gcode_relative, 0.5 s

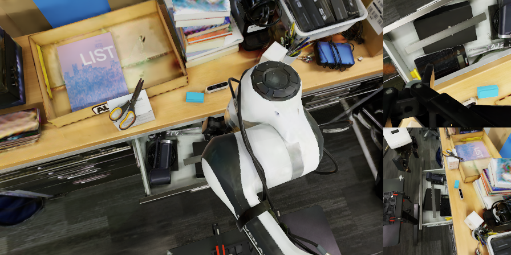R 433 75 627, 2 5 -100, 38 92 6, 88. Camera 268 210 1340, 29 -6 -95, -23 -97 0

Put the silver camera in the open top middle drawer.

G91 G1 X142.9 Y-27.4 Z-104.6 A-1.5 B3.7 C-34.6 S88.2
